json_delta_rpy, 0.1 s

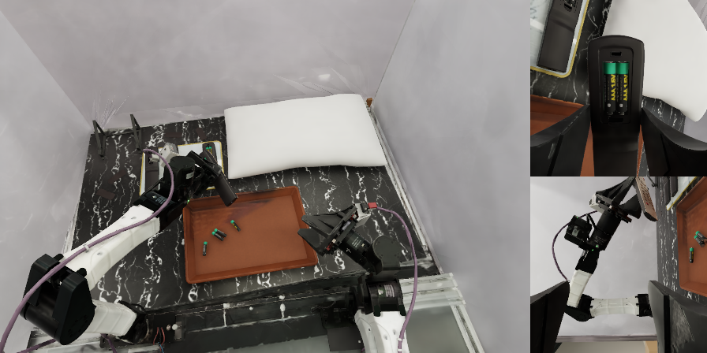R 185 -167 231, 74 67 -1, -2 0 -100, 82. L 395 84 176, 84 -19 -50, 26 -68 69, 49. Camera -83 -50 917, 52 -3 -85, -8 -100 -1

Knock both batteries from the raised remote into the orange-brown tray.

{"left": {"position": {"x": -7.2, "y": -8.3, "z": 3.1}, "rotation": {"roll": -2.4, "pitch": -1.2, "yaw": 0.9}, "grip": 0.08}}
